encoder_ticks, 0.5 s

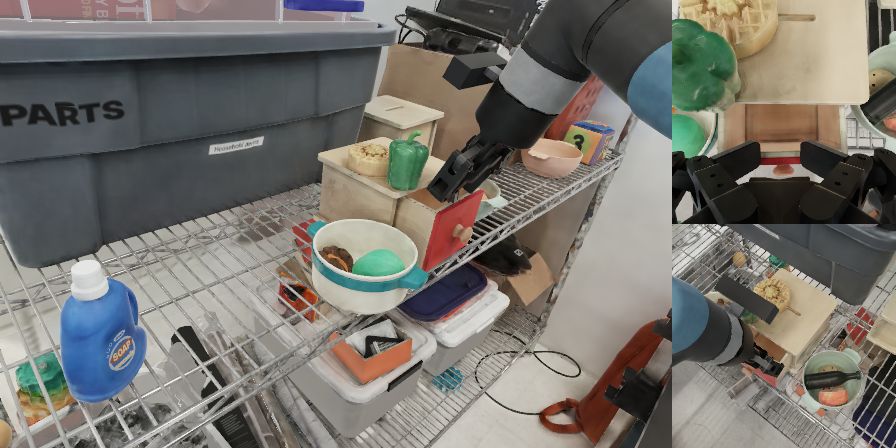R joints -205 -60 114 -162 -80 -27, 627 -94 101, 34 2 -94, 8 -100 0, 40. Camera 360 371 346, 62 -60 -51, -65 -75 9
-279,1365,3350,201,1133,1736,40

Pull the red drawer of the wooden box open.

-298,1335,3405,178,1138,1718,40
